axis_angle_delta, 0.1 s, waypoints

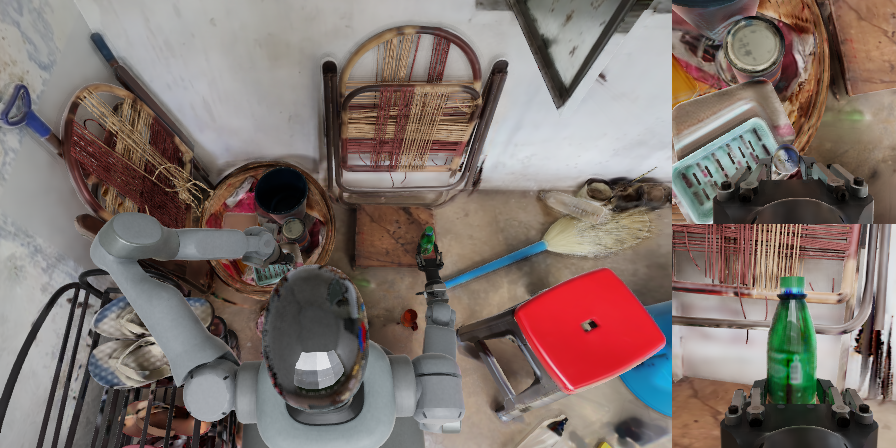R 570 -347 193, 99 5 -11, 6 -99 8, 51. L 436 148 299, 18 -18 -97, -19 -97 15, 29. Camera -83 -30 1608, 46 1 -89, 1 -100 -1

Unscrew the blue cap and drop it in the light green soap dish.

right position: -0.1 -2.2 -1.6; rotation: 0.62 -0.07 -0.78 5.3; gripper: 1.0
left position: -0.7 1.9 -0.6; rotation: 0.98 0.19 -0.06 3.6; gripper: 1.2
